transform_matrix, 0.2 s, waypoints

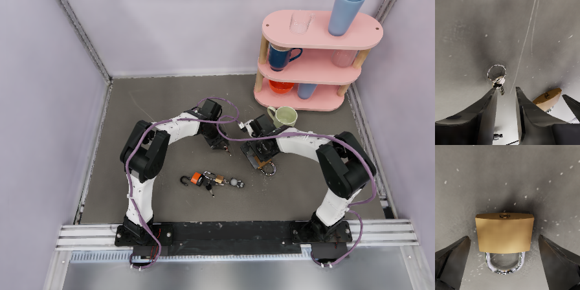R 284 -127 27, 31 18 -93, 56 -83 2, 86. L 349 18 31, 24 -35 -91, 40 -82 41, 23. Camera -171 15 975, 48 3 -88, -1 -100 -4
right matrix: 0.772 0.557 0.306 0.284 0.527 -0.830 0.181 -0.127 0.355 0.022 -0.935 0.027; gripper: 0.086
left matrix: 0.884 0.404 0.236 0.349 0.465 -0.816 -0.345 0.018 0.053 0.415 -0.908 0.031; gripper: 0.023

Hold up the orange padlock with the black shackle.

right matrix: 0.754 0.551 0.357 0.282 0.504 -0.834 0.224 -0.128 0.422 0.011 -0.907 0.052
left matrix: 0.887 0.371 0.276 0.348 0.455 -0.808 -0.374 0.019 0.084 0.457 -0.885 0.055; gripper: 0.024
